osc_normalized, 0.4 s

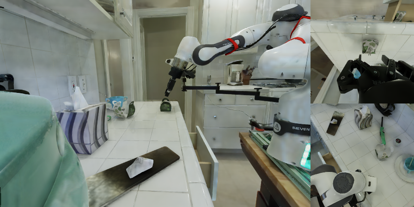R 461 -344 307, 40 2 -92, -5 100 0, 79. Camera 428 550 450, 11 -97 -21, -99 -11 -2

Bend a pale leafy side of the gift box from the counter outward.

[-0.005, 0.000, -0.004, 0.000, 0.000, 0.000, -0.75]
